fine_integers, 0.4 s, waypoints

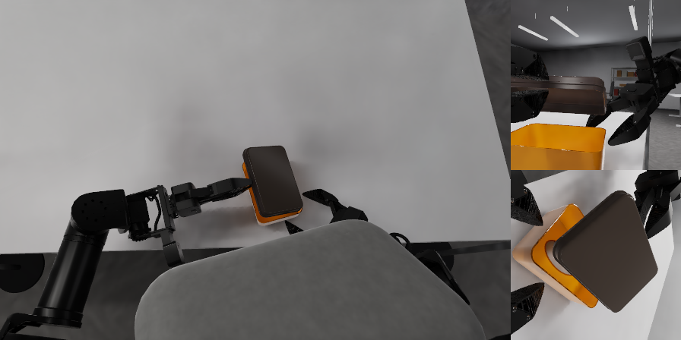R 302 -86 50, 50 68 -53, 82 -58 3, 76. L 341 28 146, 25 -97 0, 0 0 -100, 10. Camera 145 15 885, 29 -1 -96, -3 -100 0
30175,-8581,4981,-21511,-11392,-12120,7607,34072,2800,14609,-2640,20872,-20928,1024

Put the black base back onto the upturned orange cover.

30205,-8585,4997,-21507,-11398,-12115,7556,34320,2317,12802,-2647,20851,-20932,0
